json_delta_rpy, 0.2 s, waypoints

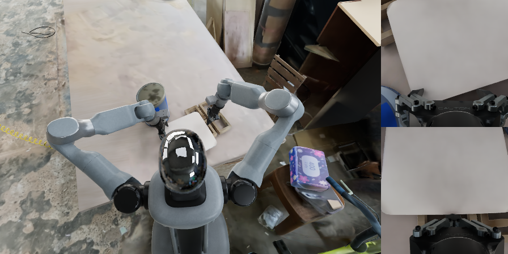R 467 -152 865, -12 28 -95, 94 34 -2, 0. L 424 89 854, 7 -30 -95, -100 -2 -7, 101. Camera -190 -9 1937, 52 -3 -86, -7 -100 -1

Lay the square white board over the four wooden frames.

{"right": {"position": {"x": 21.4, "y": -16.1, "z": 3.1}, "rotation": {"roll": 1.0, "pitch": 0.3, "yaw": 1.0}}, "left": {"position": {"x": 24.7, "y": -31.1, "z": 7.3}, "rotation": {"roll": -1.2, "pitch": -0.7, "yaw": 1.1}}}
